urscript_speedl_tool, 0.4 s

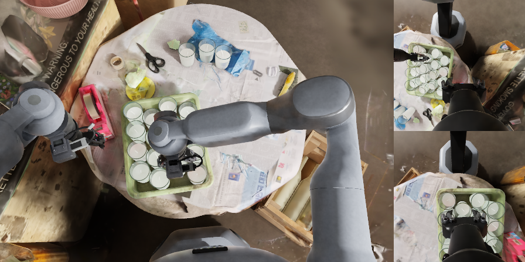R -64 952 237, 1 100 0, -98 1 -18, 78. L -320 827 244, 0 100 0, -94 0 -34, 77. Camera 1038, 0 94 35, 100 0 0

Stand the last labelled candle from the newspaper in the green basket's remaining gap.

speedl(in_tool([0.016, -0.077, -0.127, 0.00, 0.01, 0.05]), a=5) # right
rq_move(38) # right
speedl(in_tool([0.000, 0.000, 0.000, 0.00, 0.00, 0.00]), a=5) # left
rq_move(37) # left
